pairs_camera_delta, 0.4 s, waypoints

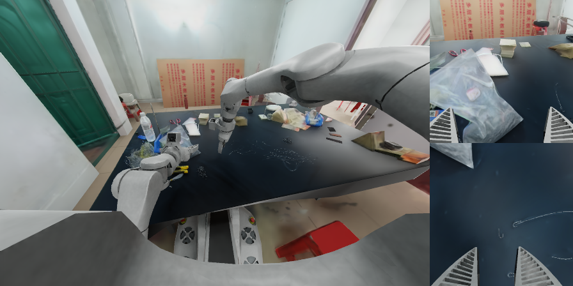R 44 35 799, -8 65 75, 40 -67 62, 49. L -158 16 671, 2 -19 98, 100 2 -1, 119. Base. Camera 559, 1 -81 -59

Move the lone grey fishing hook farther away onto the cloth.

R: position x=+4 y=-14 z=-17 rotation rx=+0.3 ry=-0.1 rz=+0.0 grip=+2 | L: position x=+0 y=+0 z=+0 rotation rx=+0.0 ry=+0.1 rz=+0.0 | base forward=+0 left=+0 turn_left=+0.0
